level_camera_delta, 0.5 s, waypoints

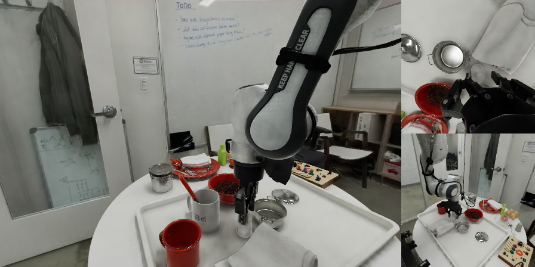R 117 343 420, 1 100 -2, -53 -2 -85, 57. Camera 415, -1 25 97, 100 3 0

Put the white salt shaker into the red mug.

R498505504503500501501
